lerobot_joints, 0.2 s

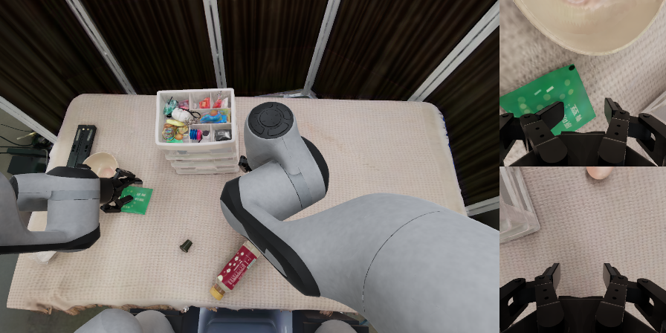R joints 17 -4 9 -146 -5 145 -2, 420 -51 170, 8 -2 -100, -22 -98 0, 52. L joints 50 18 -29 -148 -69 161 -18, 410 367 25, 30 -35 -89, 81 -39 43, 52. Camera 176 -26 847, 37 3 -93, 4 -100 -1
{"right_j1.pos": 17.1, "right_j2.pos": -4.3, "right_j3.pos": 9.4, "right_j4.pos": -145.9, "right_j5.pos": -4.5, "right_j6.pos": 145.3, "right_j7.pos": -2.3, "right_grip.pos": 61, "left_j1.pos": 50.1, "left_j2.pos": 18.5, "left_j3.pos": -28.8, "left_j4.pos": -148.2, "left_j5.pos": -68.7, "left_j6.pos": 161.3, "left_j7.pos": -17.5, "left_grip.pos": 61}

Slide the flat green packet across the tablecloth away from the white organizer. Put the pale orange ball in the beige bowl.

{"right_j1.pos": 17.2, "right_j2.pos": -3.8, "right_j3.pos": 9.5, "right_j4.pos": -145.6, "right_j5.pos": -4.1, "right_j6.pos": 145.3, "right_j7.pos": -2.3, "right_grip.pos": 60, "left_j1.pos": 52.3, "left_j2.pos": 13.8, "left_j3.pos": -26.3, "left_j4.pos": -153.7, "left_j5.pos": -61.9, "left_j6.pos": 156.9, "left_j7.pos": -11.9, "left_grip.pos": 61}
